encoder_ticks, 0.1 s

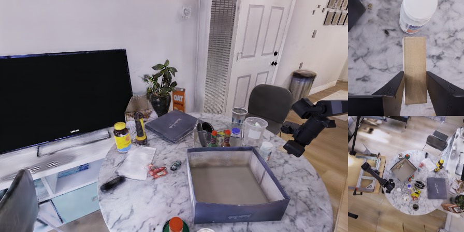R joints -34 89 59 -44 -4 -32, 273 -172 126, 26 -10 -96, -4 -100 9, 22. Camera 181 588 599, 66 -59 -46, -67 -74 -1
1660,3062,2720,1544,2006,1683,22

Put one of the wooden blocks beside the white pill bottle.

1607,3130,2660,1707,2007,1785,0
